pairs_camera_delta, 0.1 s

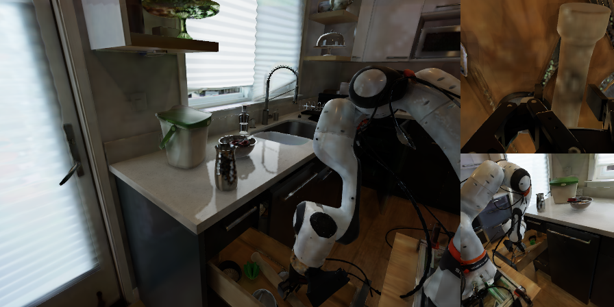R 202 470 758, -12 85 52, -85 18 -49, 52. Camera 428, 1 -93 -36

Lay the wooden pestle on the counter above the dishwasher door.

position x=-3 y=+12 z=+1 rotation rx=-0.3 ry=+0.1 rz=-0.1 grip=-1
